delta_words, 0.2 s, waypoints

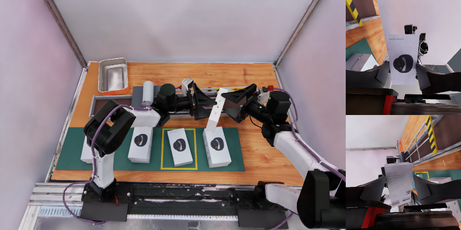R 203 651 438, -61 28 75, 25 96 -15, 86. L 144 654 415, 99 2 13, 1 -100 3, 79. Camera 855, -2 86 51, 100 2 0

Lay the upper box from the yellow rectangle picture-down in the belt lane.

R down 7 away 1 tipaway 1 tipleft 1 L up 1 away 1 tipaway 0 close 12
